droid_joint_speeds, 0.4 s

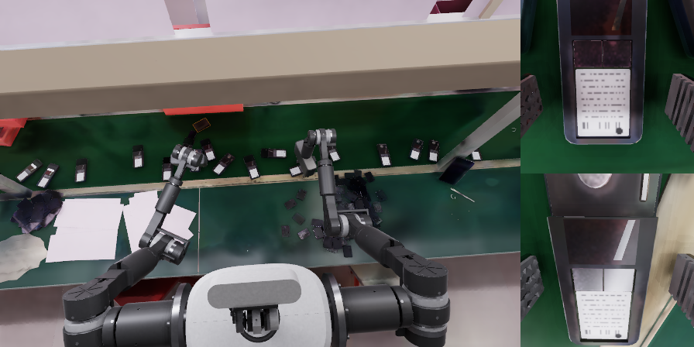R joints -57 99 94 -69 -9 101 74, 603 -235 21, 0 1 -100, -96 -27 -1, 73. L joints -118 -100 116 -76 2 90 -22, 659 265 28, 28 -3 -96, -9 -100 0, 72. Camera 14 -15 1316, 41 -2 -91, -7 -100 -1

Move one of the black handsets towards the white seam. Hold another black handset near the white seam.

[-0.01, 0.00, -0.01, 0.02, 0.00, -0.03, 0.01, 0.09, -0.01, 0.08, 0.11, 0.02, -0.10, -0.05, -0.09, 0.09]
